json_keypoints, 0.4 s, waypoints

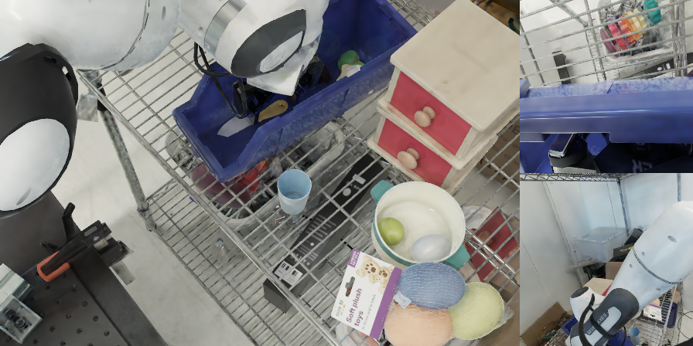R 683 178 9, -7 5 -100, 99 -15 -7, 70. Camera 328 -250 885, 27 36 -89, 79 -61 0
{"arm": {"points": [691.2, 171.8, 128.3, 639.1, 184.5, 11.9, 727.6, 171.4, 5.5]}}

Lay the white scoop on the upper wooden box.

{"arm": {"points": [691.5, 171.8, 129.1, 653.9, 182.8, 11.7, 713.8, 173.5, 7.4]}}
